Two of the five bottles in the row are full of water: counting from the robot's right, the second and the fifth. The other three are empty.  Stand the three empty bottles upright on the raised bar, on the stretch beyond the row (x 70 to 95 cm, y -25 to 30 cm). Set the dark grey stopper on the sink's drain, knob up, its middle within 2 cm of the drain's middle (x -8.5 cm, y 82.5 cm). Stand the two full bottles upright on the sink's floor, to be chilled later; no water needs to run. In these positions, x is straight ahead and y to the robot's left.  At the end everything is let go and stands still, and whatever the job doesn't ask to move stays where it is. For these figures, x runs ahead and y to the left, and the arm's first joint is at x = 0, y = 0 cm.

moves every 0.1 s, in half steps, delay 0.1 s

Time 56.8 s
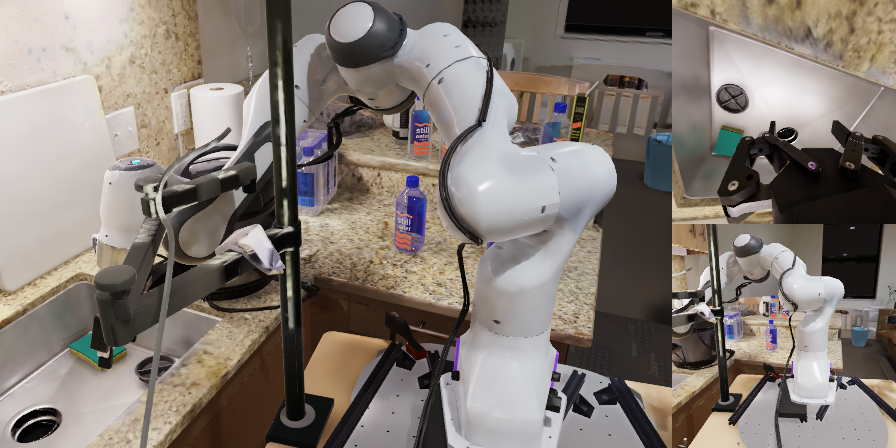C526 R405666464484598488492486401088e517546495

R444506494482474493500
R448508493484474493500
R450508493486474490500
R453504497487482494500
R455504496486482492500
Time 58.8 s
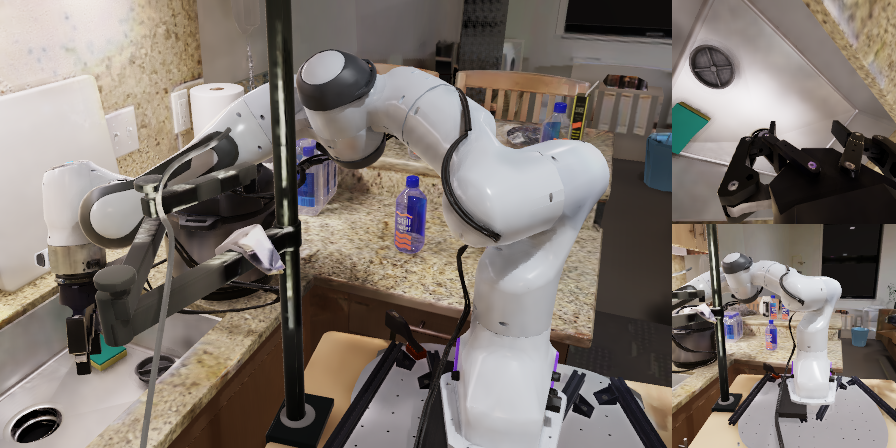C526 R395669461503597474520474405088e505564490

R505498503
R505498503
R505498503
R505498503
R505498503
R505498503
R505504507504496501500e502496500
R513520516511484502500e500496500
R524542530523466502500e497500496
R535568548535446504500e495502493
R542588563545428504500e490504490
R544598573551412503500e488506488
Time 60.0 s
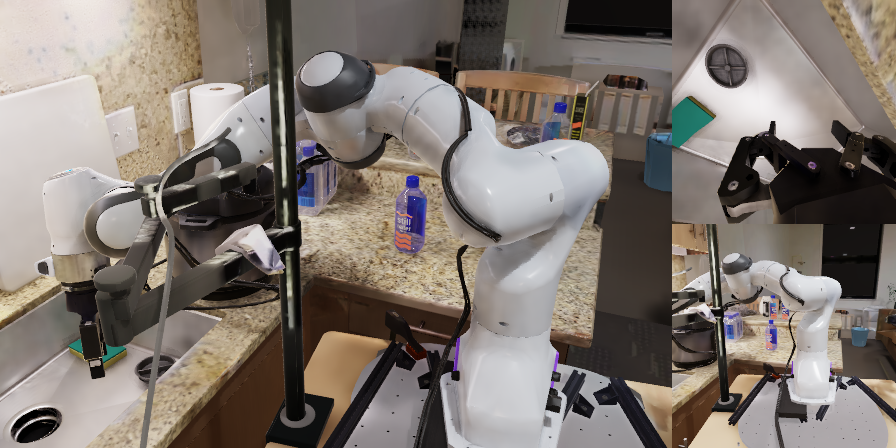C526 R399675465506599484535483408088e505564490

R544598581555400500500e485508486
R540592584556390496500e485508485
R534582583555386492500e485508485
R526570576553384488500e485508485
R517558568550388485500e487508486
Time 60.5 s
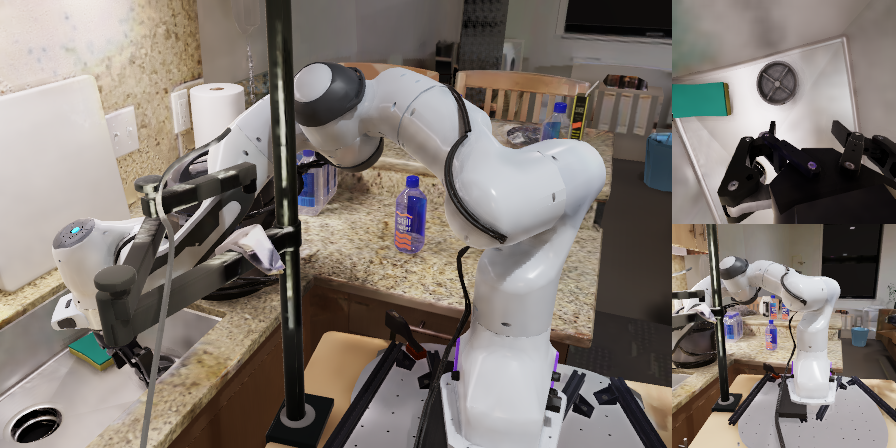C526 R409694483507596526588507453088e503567488

R510548555544396484500e487506486
R503538540537408483500e490506488
R498528525530424486500e490504490
R494518509521446490500e492502491
R491512496511466496500e495500493
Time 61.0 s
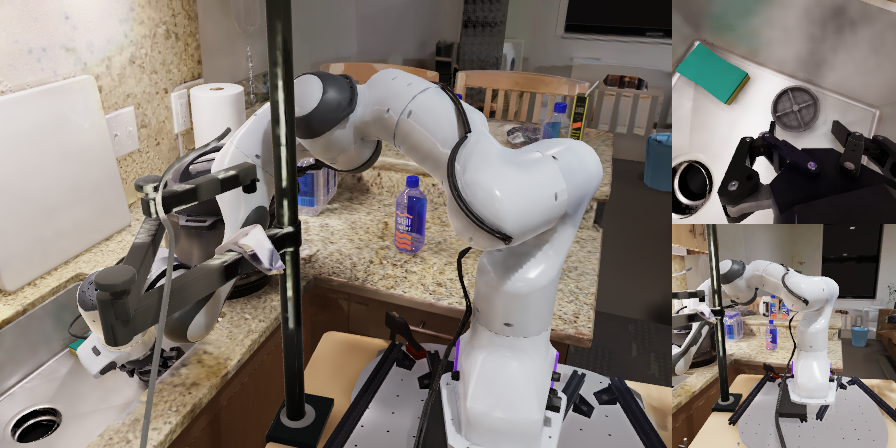C526 R412700494498587550600500504088e501568486

R490506488504478499500
R491504483500486502500
R491506483501488504500
R491506483501490504500
R493506483499492504500
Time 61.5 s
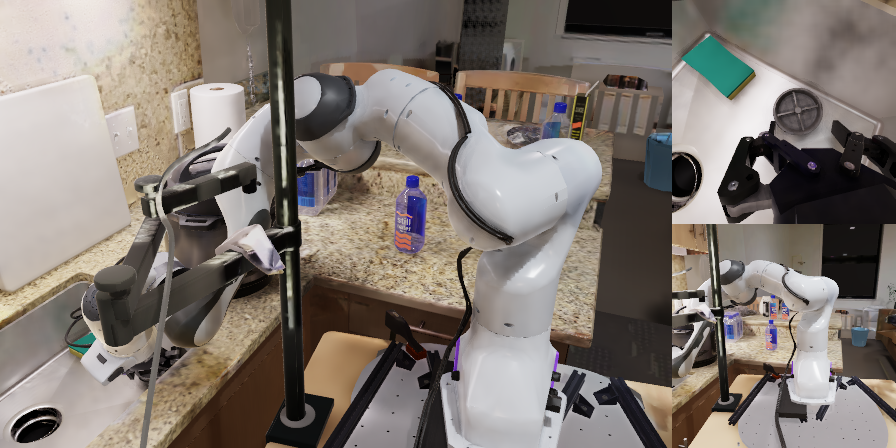C526 R411701495496585552599498510088e501568486

R496506489499496504500
R499502494
hold
hold
hold
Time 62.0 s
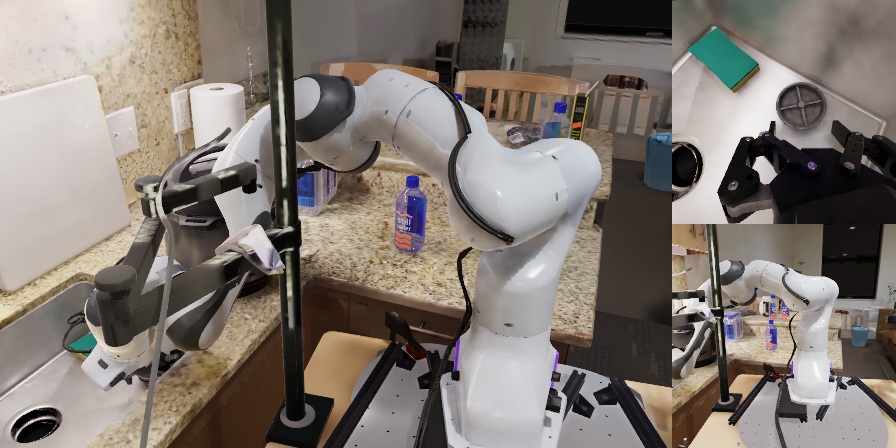C526 R410702493493586551599500514088e500568486

hold
hold
hold
R497506517e503508504
R491518550e506524509
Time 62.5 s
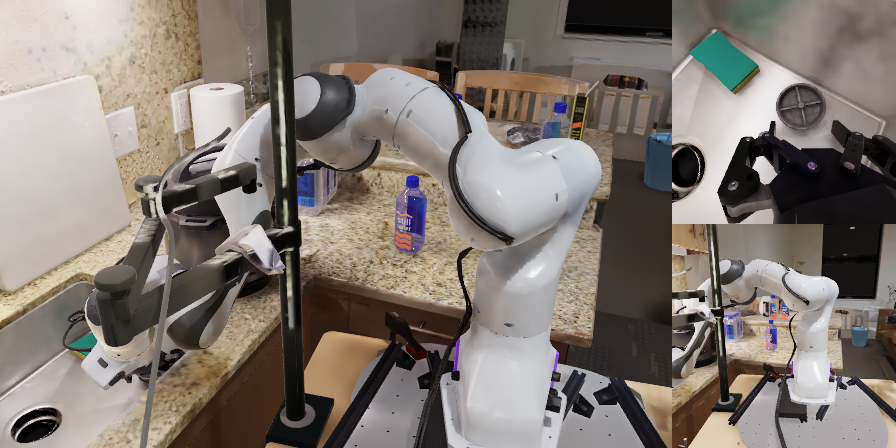C526 R410701493493585552599501513088e501568486

R488524567e508532513
R488522555e508532513
R490520532
R492522512495498497500
R492524499495498497500
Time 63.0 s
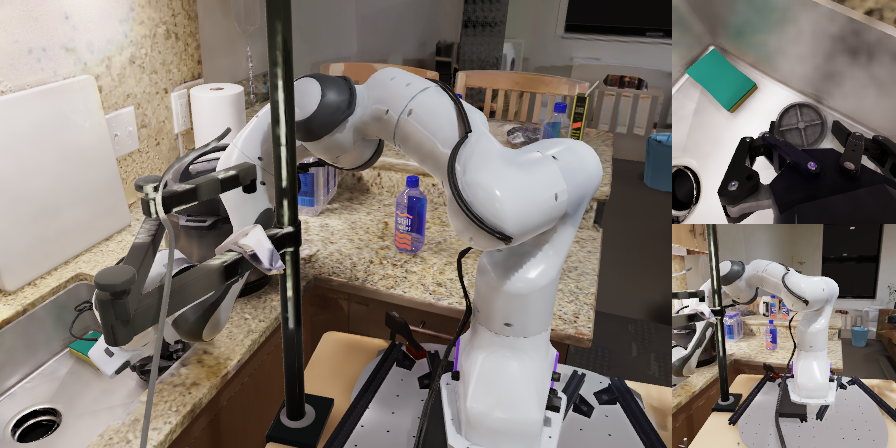C526 R410701502492584553599502512088e502569487

R491524498495498497500
R492522499495498497500
R492520499
R493514497
R493506497
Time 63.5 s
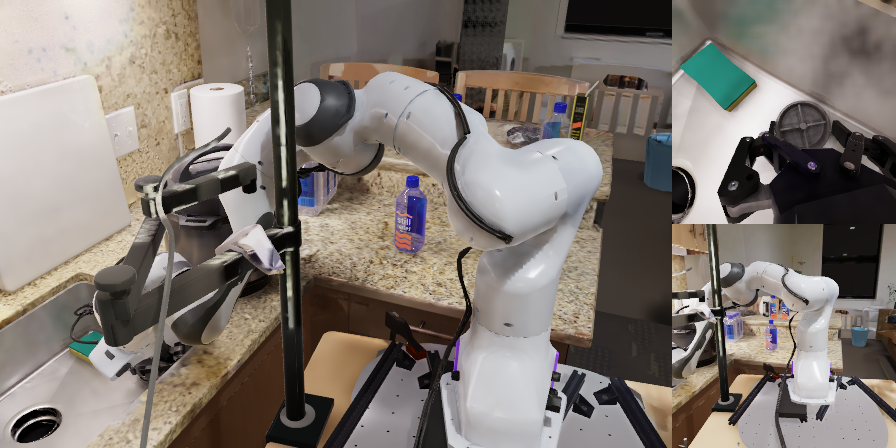C526 R409704502493585552599500513088e502571487

hold
R500496502
R502494502
R504496501
R504496499
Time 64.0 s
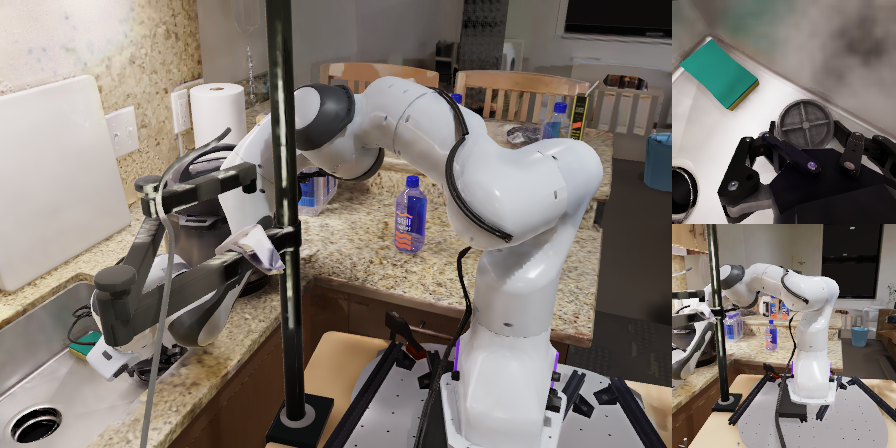C526 R408704502493586551599501513088e502572487

R504496499
R504498499
R506498499
R506498499
R506498499
R504496499
R504496501502500498460
R503496504502500500460
R502496502502500500460
R505492503502500500460
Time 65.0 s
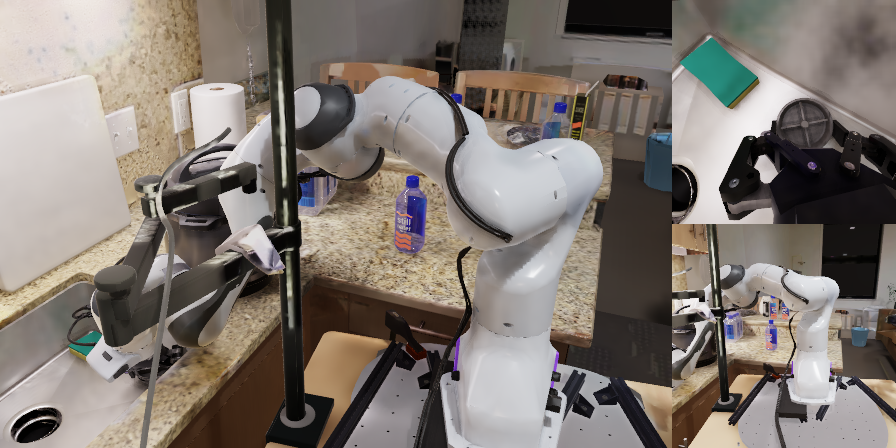C526 R409705501493586551599501513084e502572488

R498472502500498500460
R494452499498496498460
R487420498494492499490
R485396495491490498490
R493416495493494497490
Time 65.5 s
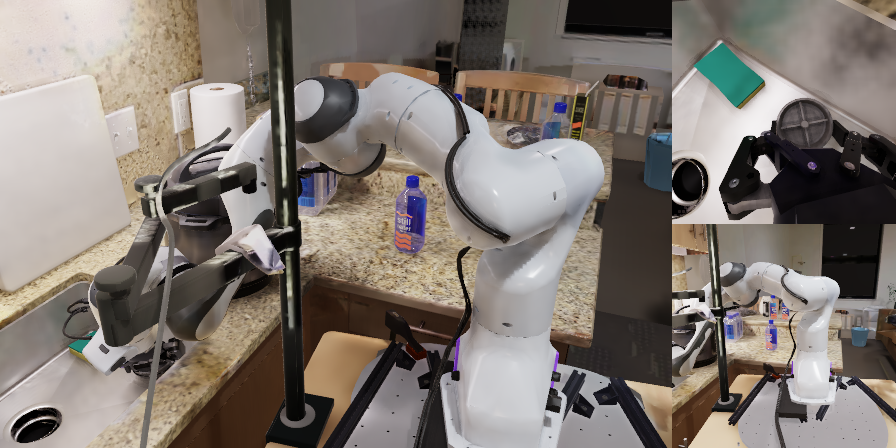C526 R406699500491586549599501516084e503570489

R503444495495496495490
R513476495
R515494493
R513498494
R511496496
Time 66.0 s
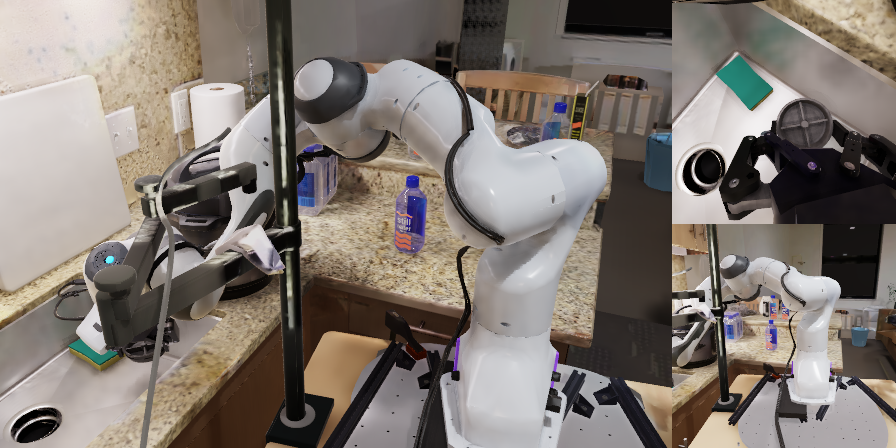C526 R405691500489587548598501520084e505564490

R506494501
R505494503
R503494504
R501498504
hold
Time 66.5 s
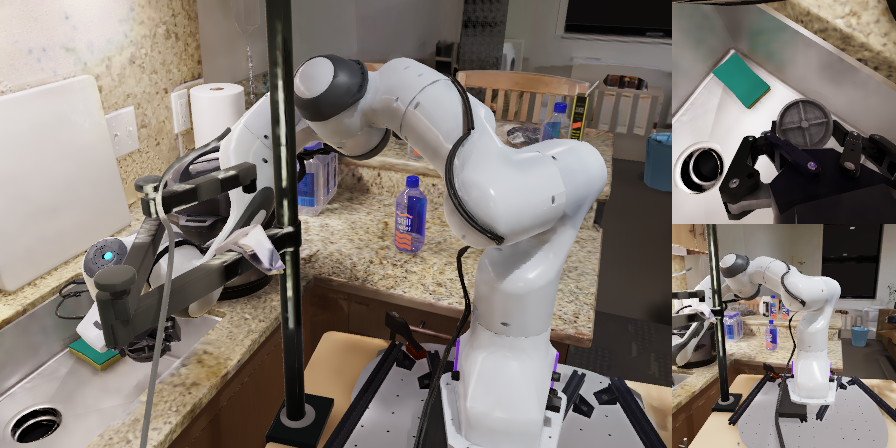C526 R406690500491588546598500519084e505563490

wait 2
R498502498
R495500497
R495500497
R496500499
hold
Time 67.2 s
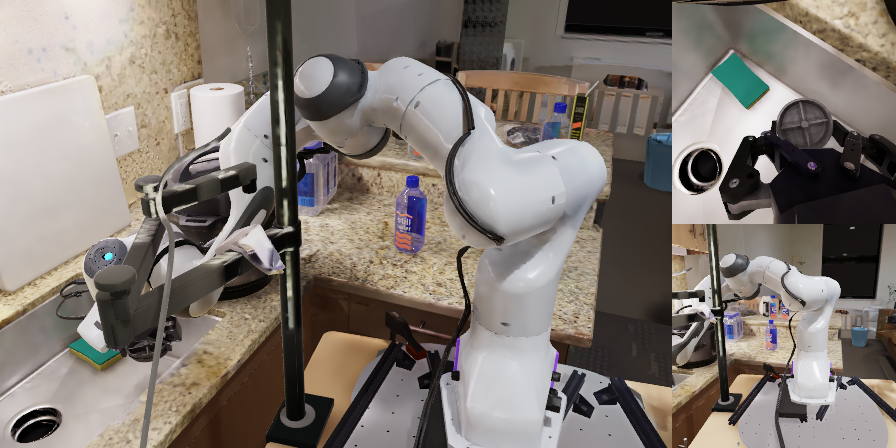C526 R406690500492588547598499519084e505562490

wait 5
R496502499e500502500
R491504494498496500490e498506498
R481506485496490499490e495512497
R469510477493482497490e493518495
R460514469489476496490e491528494
R450522460487468494490e489538494
R441528454485464495490e486548492
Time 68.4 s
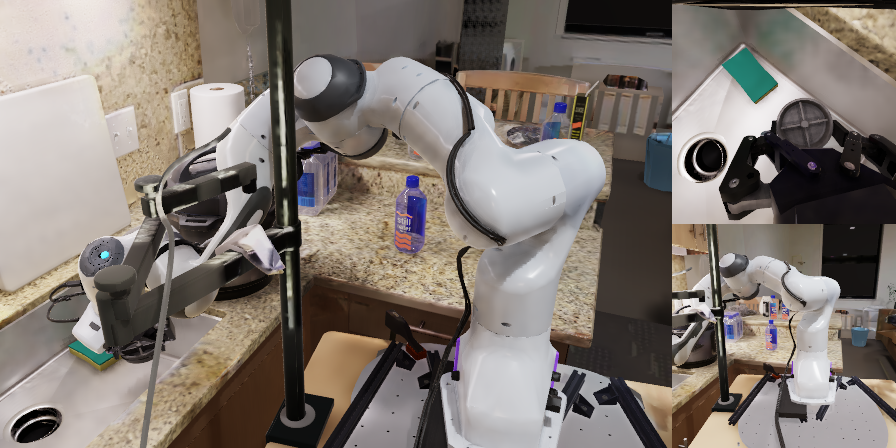C526 R402689496488589544596498529084e503563488

R435534447482458493490e484560491
R429538444482454493490e484568491
R424538441481450495490e484574489
R422538439481448497490e485578486
R422538441483446497490e485582485
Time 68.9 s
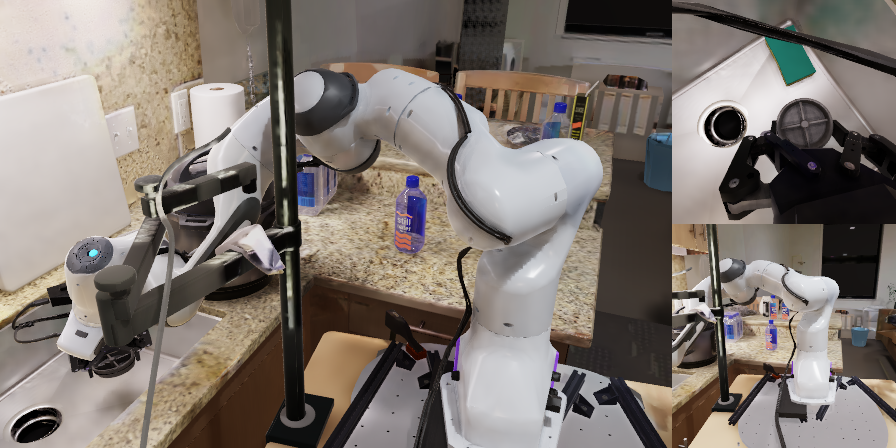C526 R390692487480593532583498556084e500569485

R422538443484444499490e487584482
R423538445486442501490e486586480
R424538451486442503490e488588478
R427538457489442504490e489588476
R432538462491444508490e491588473
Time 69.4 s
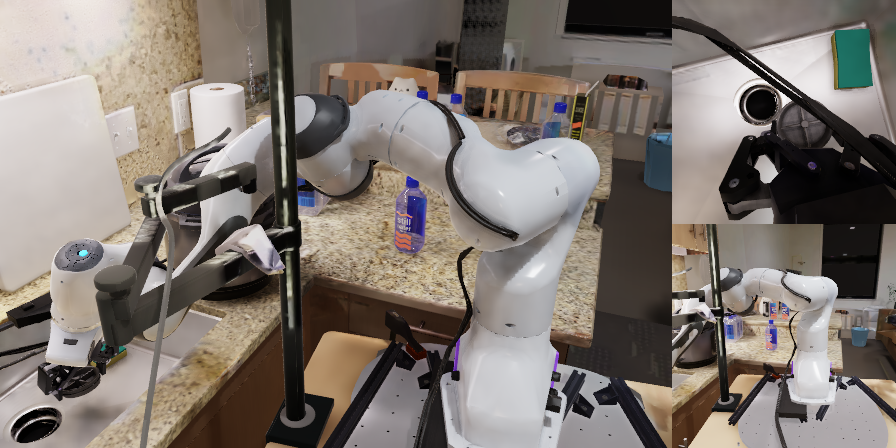C526 R377694476471594518556501583084e498579482

R437540467494446509490e493586473
R442540472496450509490e495586471
R449540477498452511490e496584470
R454538482500456510490e498580470
R461538489500460510490e500574469
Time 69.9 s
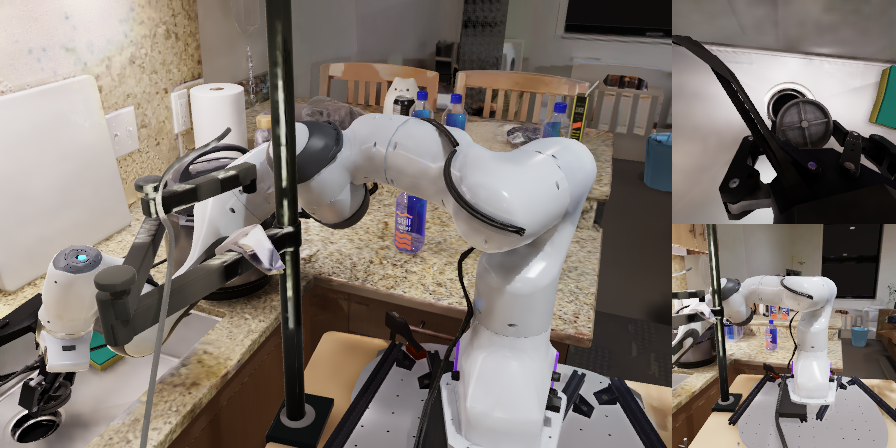C526 R367697469462592507524503597084e496588477

R466538494500464510490e501570471
R473538499502468510490e503566473
R478536502502474510490e503560475
R485534505501478508490e504554479
R491532506499484506490e505546483
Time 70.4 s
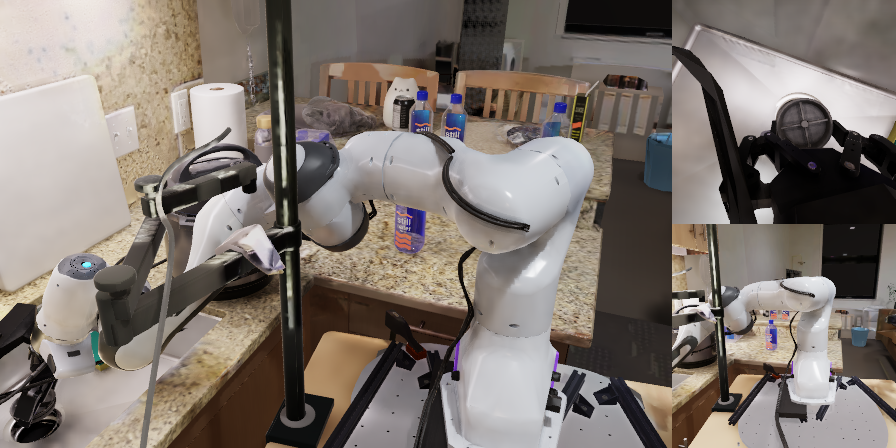C526 R362699467456590502503500600084e495595474

R495530507499490504490e506540487
R499526508e506534491
R501524508
R504524509
R504524509
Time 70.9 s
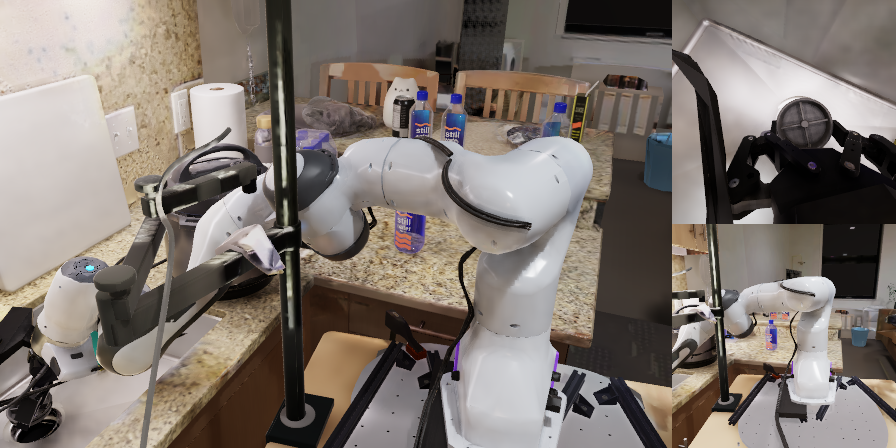C526 R360700467454589500497498600084e495598472

R506522509
R505516505
R503508504
hold
R498494502
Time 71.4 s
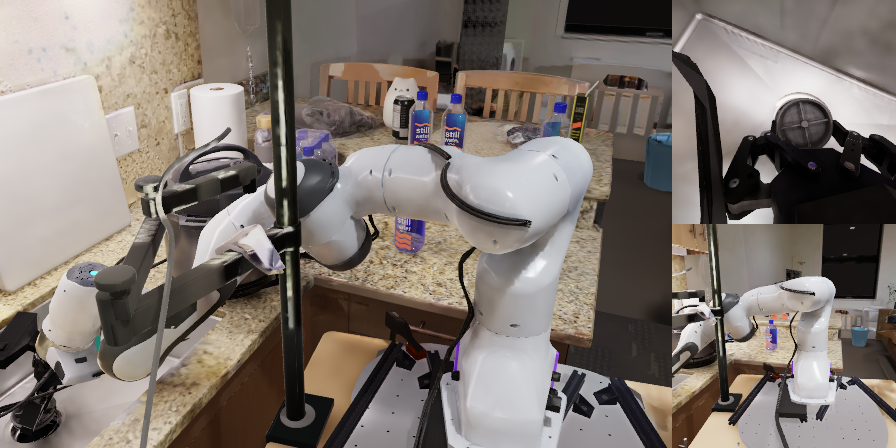C526 R361704468454589498498501600084e496601471

R500494502
R500494500
hold
hold
hold
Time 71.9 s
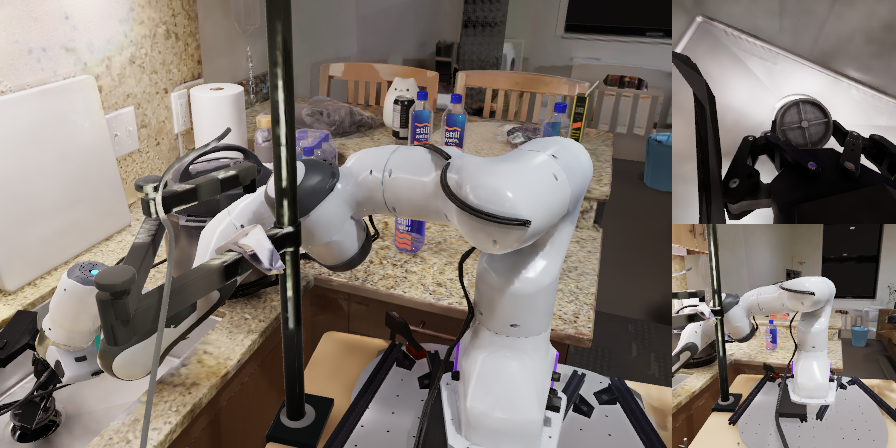C526 R360703468454589499497500600084e496601471

hold
hold
hold
hold
hold
hold
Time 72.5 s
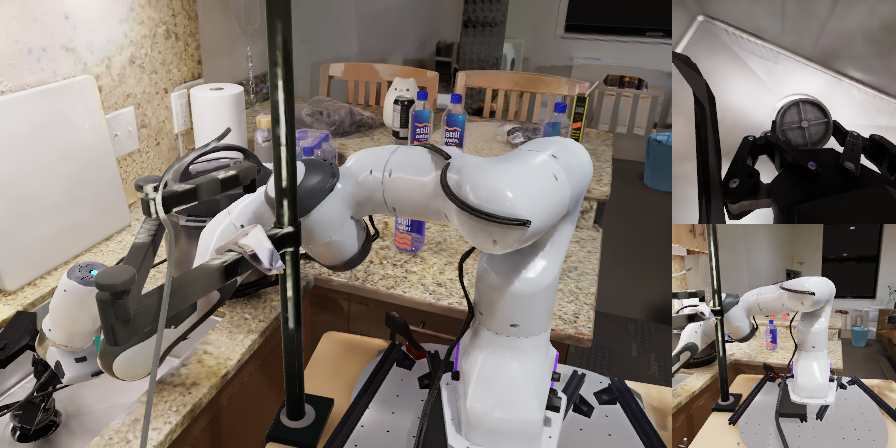C526 R361703468454589498497500600084e496601471

hold
hold
hold
hold
R502502502
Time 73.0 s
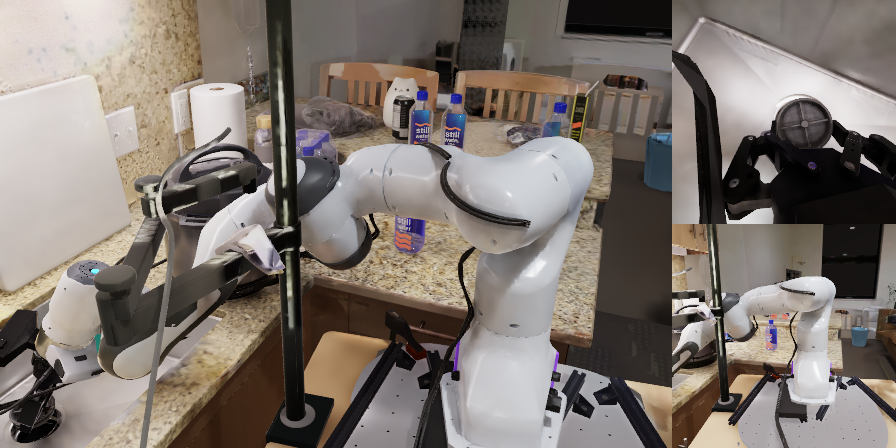C526 R360703468454589498497501600084e496601472

R502502502
R501504504500500500514
R501504504500500500505
R502496502500500500505
R504488501e493472505
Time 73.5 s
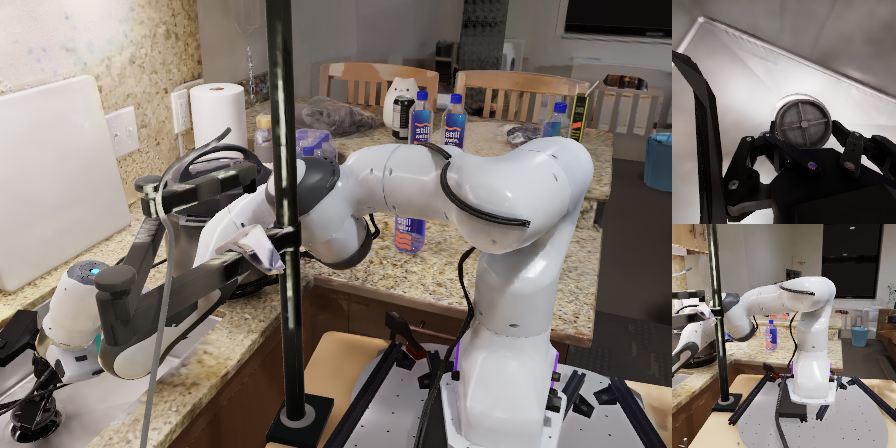C526 R361703468454589498498501600088e496600472

R506480501e492460512
R508474501
R511460496499502496500
R517452491
R538432487497508493500
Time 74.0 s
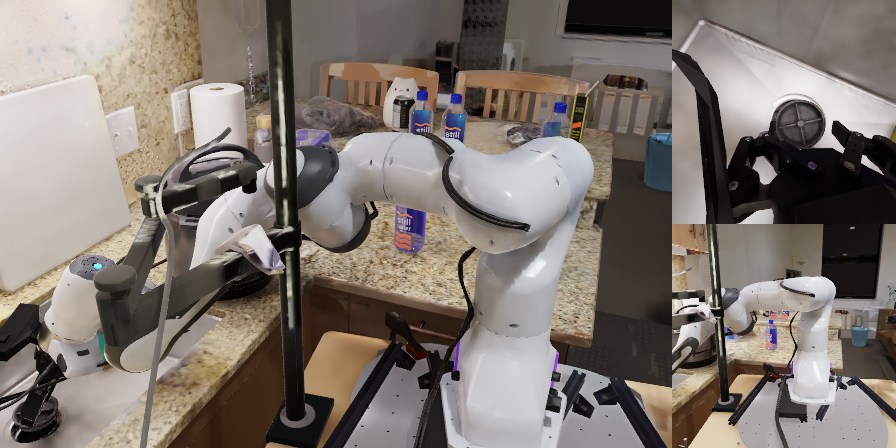C526 R362698469453588500498499600088e496592476

R561416487496512491500
R593402485497518484500
R619394484500524480500e535312555
R643396482498526476500e548306548
R657396481498528476500
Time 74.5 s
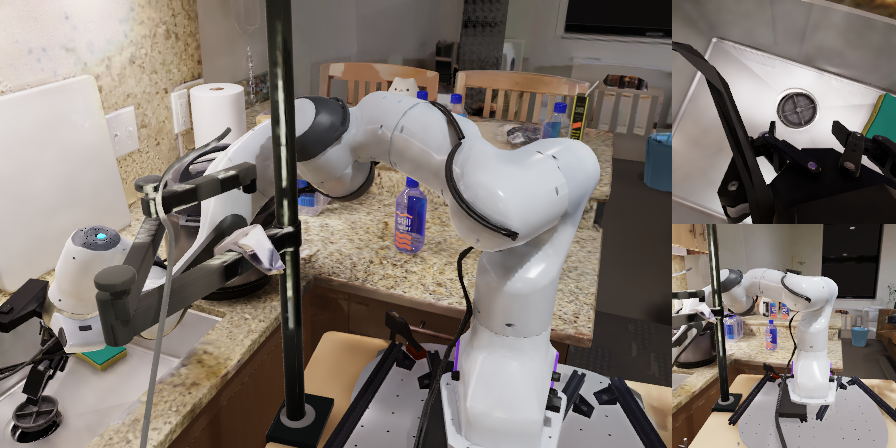C526 R373683467458591501511504599088e500573484

R623424483498520480500
R623422483492518487500
R622416477485516495500
R627398472476514504500
R626382468472510513500
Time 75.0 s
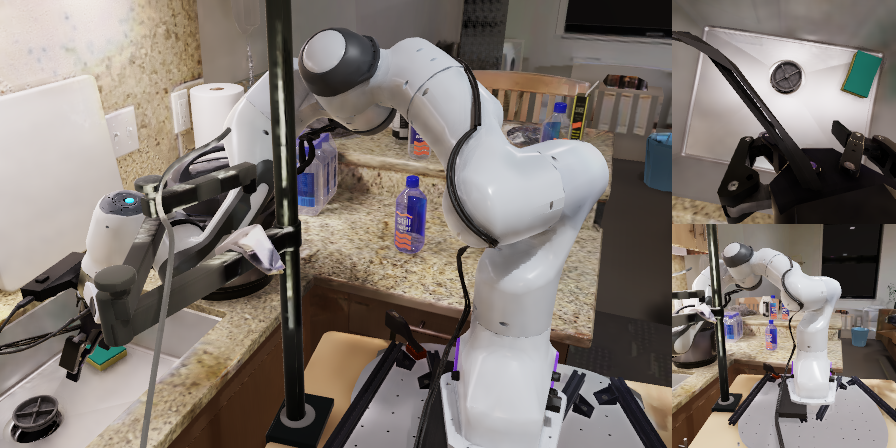C526 R396671467464593501525509596088e512549491

R627372470470506522500
R623368471471504528500
R622366475471502532500
R618366478472502534500
R615372495473508531500
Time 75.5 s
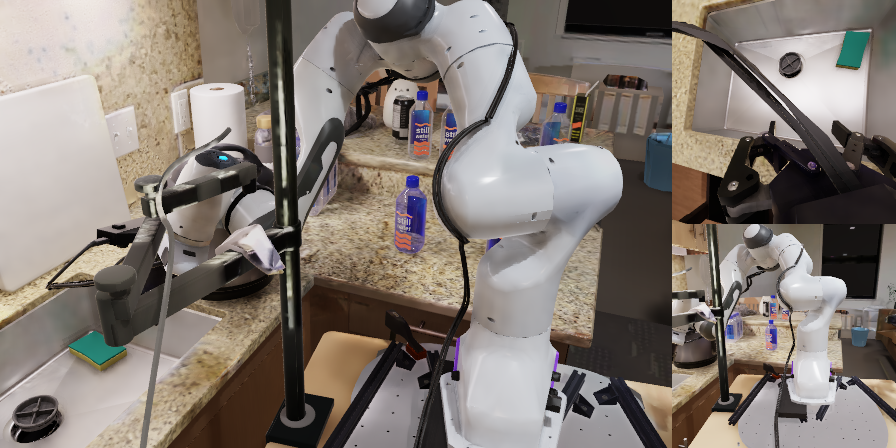C526 R420652465449585484528533590088e535531497

R611378508475516527500
R592394522477522520500
R572408527481524516500
R556418530483524515500
R547424534484528513500e621494496
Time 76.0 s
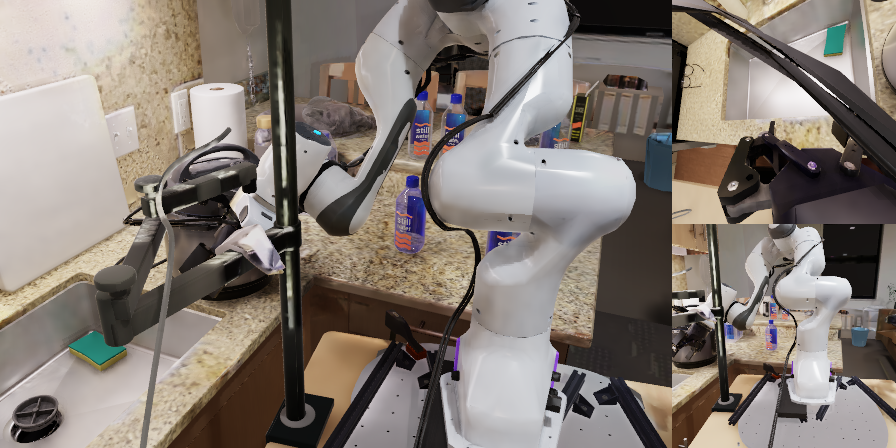C526 R444639470439577481538550578088e561523498

R544428539484530513500
R530436539488526512500
R529440547488530510500
R527442556488534510500
R513446548492528512500
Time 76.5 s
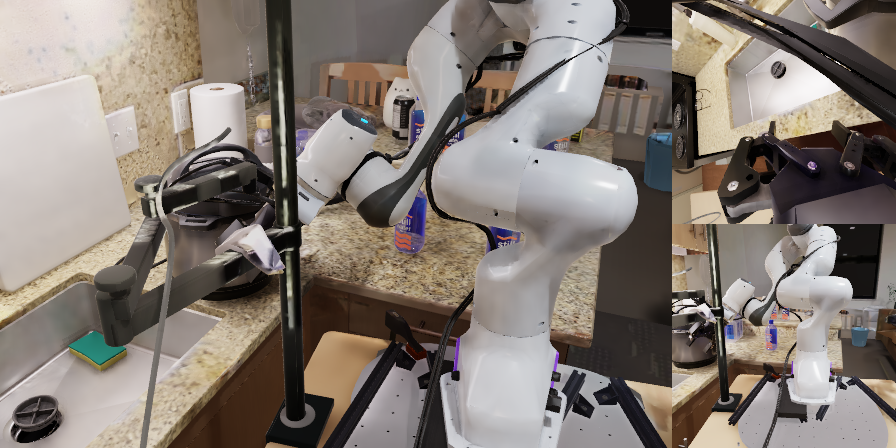C526 R457633477435574486553558561088e580521495

R517448558492530512500
R522448565490534510500
R509452557494526511500
R514452565492532510500e574514474
R517450570490536510500
